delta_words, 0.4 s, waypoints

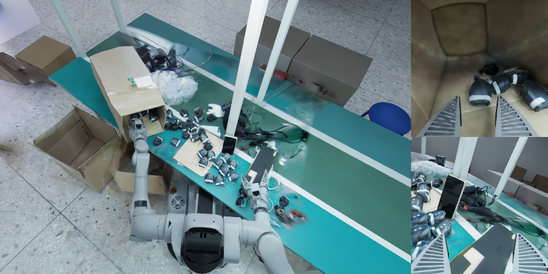R 284 1211 505, 4 37 93, 94 -32 8, 119. L -434 1272 890, -33 39 86, 94 24 26, 64. Camera 1347, 1 85 52, 100 -2 0

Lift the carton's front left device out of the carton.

L left 14 down 19 away 42 tipnear 1 ccw 1 tipright 3 close 5
